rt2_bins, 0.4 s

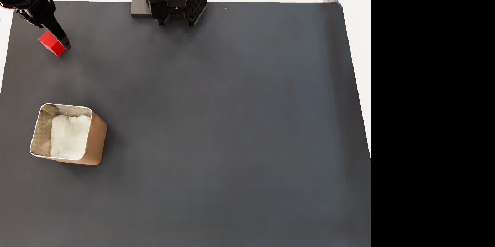R 214 58 54, 8 1 -100, 80 -60 6, 50. Camera -2 314 439, -3 -24 -97, -100 1 3

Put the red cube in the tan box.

0 129 128 118 129 125 127 144
